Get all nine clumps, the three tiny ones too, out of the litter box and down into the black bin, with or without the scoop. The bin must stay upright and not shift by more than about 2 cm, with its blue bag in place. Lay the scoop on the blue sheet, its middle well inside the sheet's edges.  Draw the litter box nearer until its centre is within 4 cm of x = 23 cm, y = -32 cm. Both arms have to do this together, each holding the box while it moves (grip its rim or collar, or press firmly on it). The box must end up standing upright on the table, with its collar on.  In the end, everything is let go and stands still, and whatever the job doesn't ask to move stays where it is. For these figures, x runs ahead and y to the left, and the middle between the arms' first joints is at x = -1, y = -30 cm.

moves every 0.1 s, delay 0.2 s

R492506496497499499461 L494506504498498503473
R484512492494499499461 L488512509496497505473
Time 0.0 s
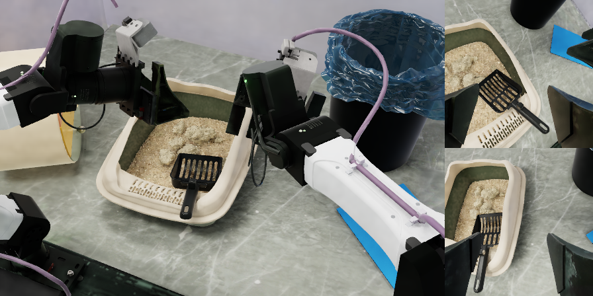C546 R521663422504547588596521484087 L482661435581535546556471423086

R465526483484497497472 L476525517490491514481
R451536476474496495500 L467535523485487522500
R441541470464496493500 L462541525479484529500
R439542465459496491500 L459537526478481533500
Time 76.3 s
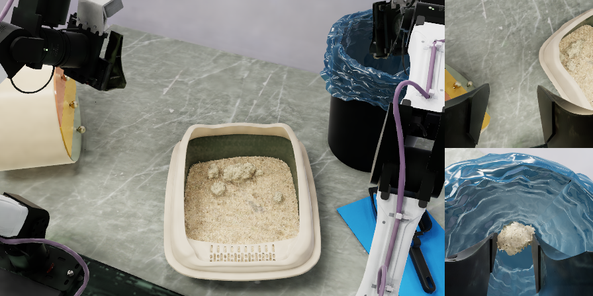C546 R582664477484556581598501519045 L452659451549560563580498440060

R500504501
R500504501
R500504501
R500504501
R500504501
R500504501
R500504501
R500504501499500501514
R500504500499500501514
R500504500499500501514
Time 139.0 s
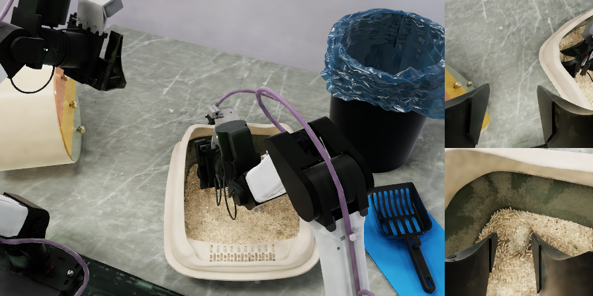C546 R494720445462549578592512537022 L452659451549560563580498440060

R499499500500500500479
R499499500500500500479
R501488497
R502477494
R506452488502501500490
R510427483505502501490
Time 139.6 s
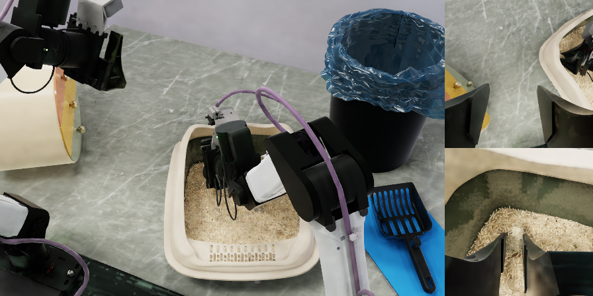C546 R494720445463550578592512537021 L452659451549560563580498440060

R518402487511503502490
R527392491514504503490
R536399496513505502490
R545409501511507500490
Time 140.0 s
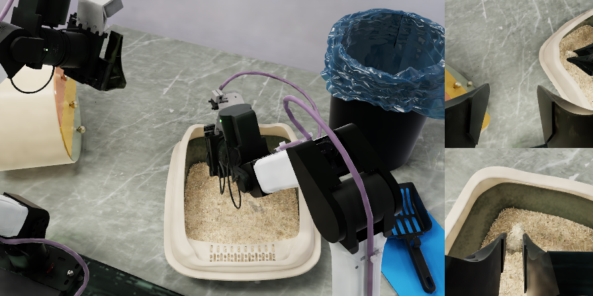C546 R499694440463544582593511535021 L452659451549560563580498440060

R548411508510507498490
R547405511512505498490
R549403514512504497490
R552404515512503497490
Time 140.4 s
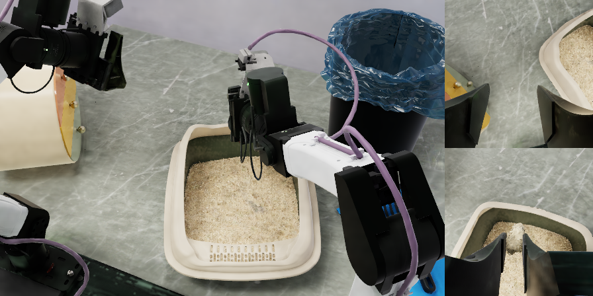C546 R512674443472539588596509527021 L452659451549560563580498440060

R554410518510502497490
R555415520508501496490
R558426526506500496490
R560439532502499495490
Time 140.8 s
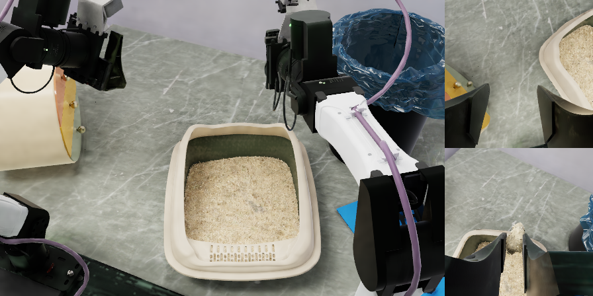C546 R530647451480530593598505519021 L452659451549560563580498440060

R566461538498498495490
R569474541496497495490
R570501540493495496490
R568523538491493497490
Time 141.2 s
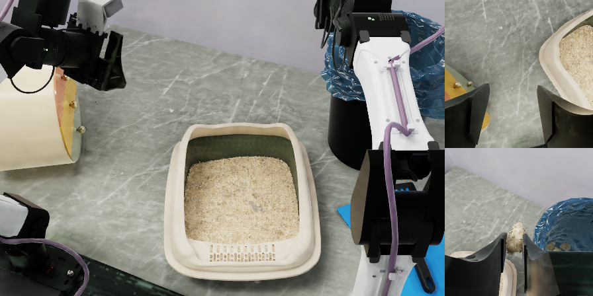C546 R553630466486529595599502514021 L452659451549560563580498440060

R554553525488492497490
R542571514486492497490
R526571502485492496490
R518559501487492495490
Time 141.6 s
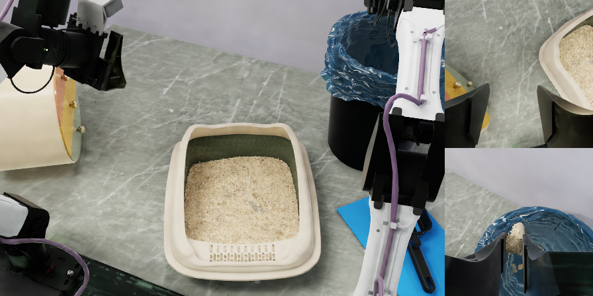C546 R576645478487542590599503513021 L452659451549560563580498440060

R512542501491493495490
R510533500493494496490
R506512499498495497490
R504494500502496497490
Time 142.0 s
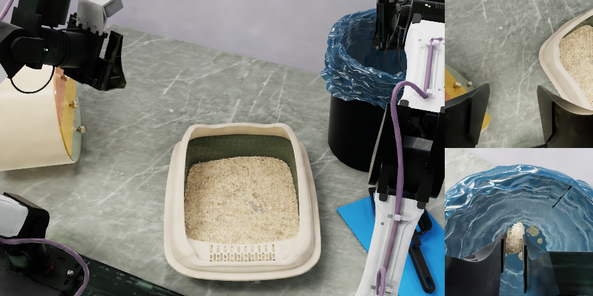C546 R581665477485557581599504516021 L452659451549560563580498440060

R502485501505497498490
R501483502505497498490
R502484503506497498490
R502483503506497498490
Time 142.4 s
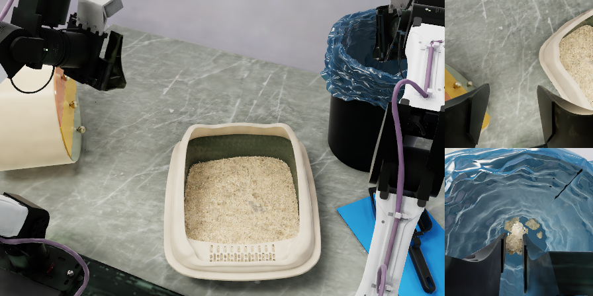C546 R582668476485560579599503517021 L452659451549560563580498440060

R502485503506497498490
R501486503505498499490
R500488503504499499490
R499489503504499499490
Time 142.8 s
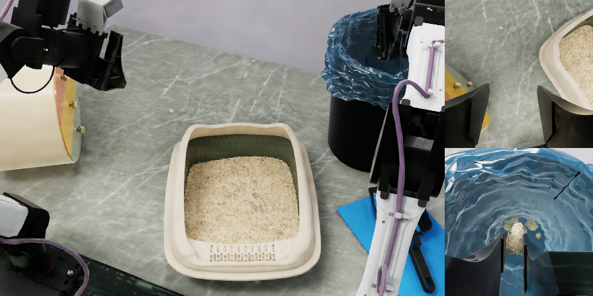C546 R582667476484558579598502519021 L452659451549560563580498440060

R499493502
R499497500
hold
R499500498
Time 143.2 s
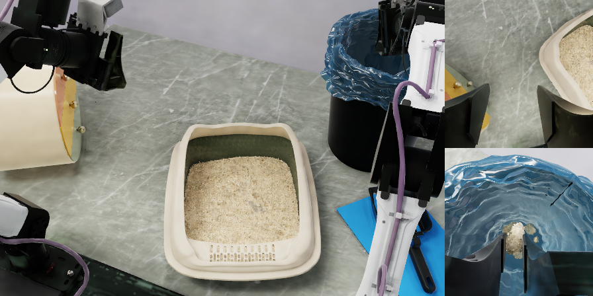C546 R582664478483555582598501520021 L452659451549560563580498440060

R499501497
R499501497
R499501497
R499501497
R499499498
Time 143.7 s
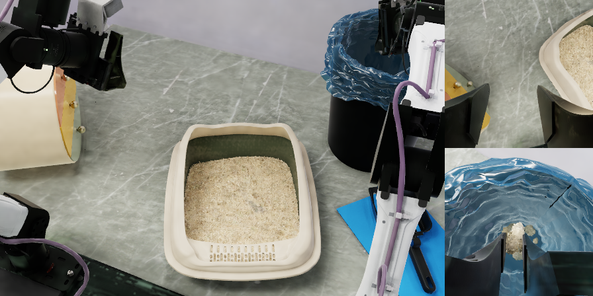C546 R582664478483555582598501520021 L452659451549560563580498440060

R499498498
R499496499
R500497499
R500498499
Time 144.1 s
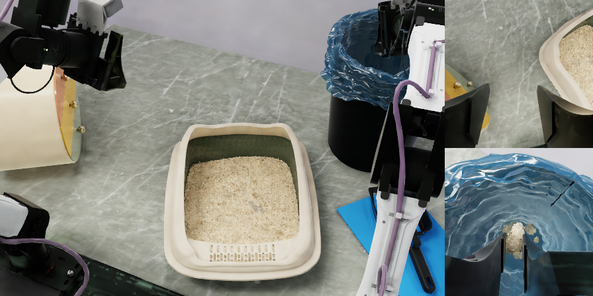C546 R582665477483556581598501520021 L452659451549560563580498440060

hold
hold
hold
hold
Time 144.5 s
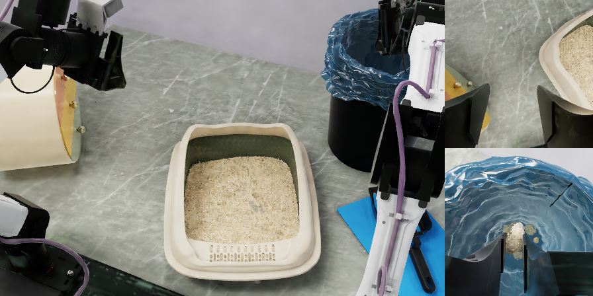C546 R582664477483555582598501520021 L452659451549560563580498440060

R500501500499501500530
R500501500499501500530
R500501500499500500528
hold
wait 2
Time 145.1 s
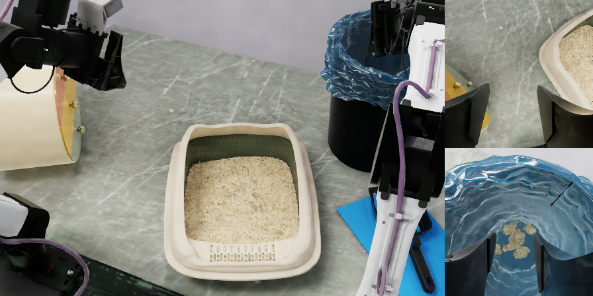C546 R582664477483556581598501520050 L452659451549560563580498440060

R501498502
R501491501503500500500
R501485500504500501500
R501469491506500502500
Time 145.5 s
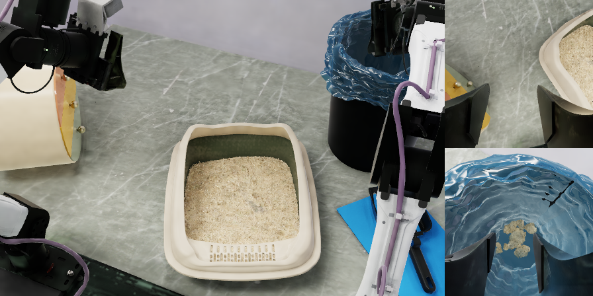C546 R582663477483556581598501520050 L452659451549560563580498440060

R500450482509500502500
R498434463508500502500
R496422447507500502500
R492429432503500501500
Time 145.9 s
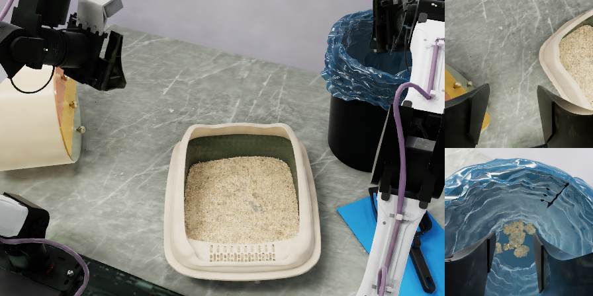C546 R583654472484553584598500519050 L452659451549560563580498440060

R489444424498499501500
R486473428494499502500
R484499436490498502500
R485522456489498503500
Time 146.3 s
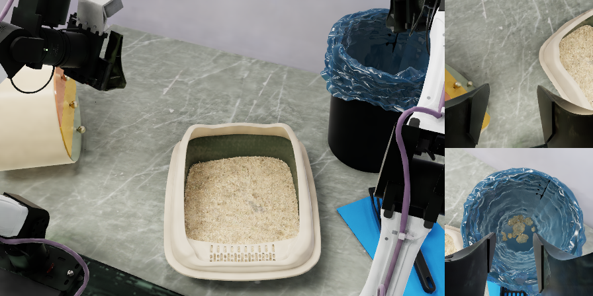C546 R581631454486547587598497517050 L452659451549560563580498440060

R486530473489498503500
R492528489492498503500
R496523497494498502500
R498517500496499501500
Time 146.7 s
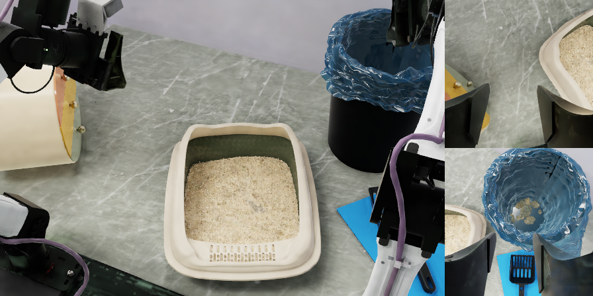C546 R577633441485553584598499518050 L452659451549560563580498440060

R498513500497499501500
R498513500497499501500
R498512500497499501500
R498510501
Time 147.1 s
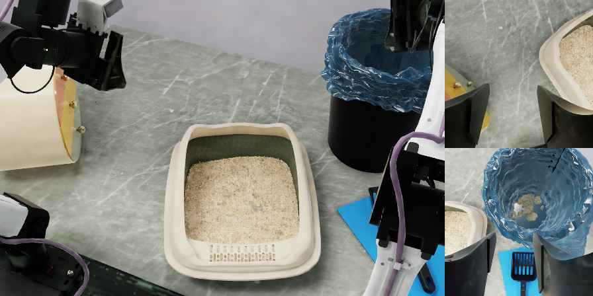C546 R577635441485554583598500518050 L452659451549560563580498440060

R499505501
hold
hold
hold
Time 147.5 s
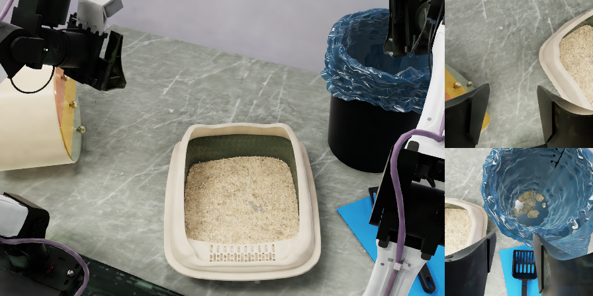C546 R577637441484556581598501518050 L452659451549560563580498440060

hold
hold
hold
hold
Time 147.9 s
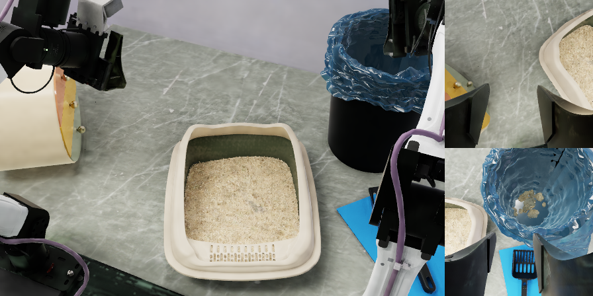C546 R577637441484556581598501518050 L452659451549560563580498440060

hold
hold
hold
hold
